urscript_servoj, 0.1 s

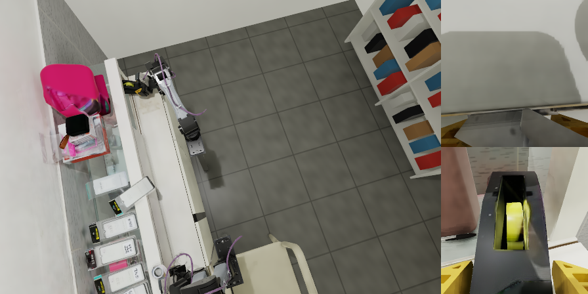R joints -77 161 70 61 -59 -26, 239 -736 83, 94 -25 -25, -26 -97 1, 58. L joints 4 100 7 48 7 5, 278 311 158, 70 -7 -71, -7 -100 3, 44. Camera -32 80 1418, -7 -23 -97, -96 29 0
servoj([-1.3491, 2.8066, 1.2297, 1.0716, -1.0342, -0.4485]) # right
rq_move(97) # right
servoj([0.0776, 1.7511, 0.1193, 0.8302, 0.1261, 0.0859]) # left
rq_move(134) # left

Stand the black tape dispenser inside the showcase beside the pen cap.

servoj([-1.3518, 2.8018, 1.2179, 1.0481, -1.0530, -0.4616]) # right
rq_move(210) # right
servoj([0.0713, 1.7198, 0.1217, 0.8052, 0.0822, 0.0780]) # left
rq_move(144) # left
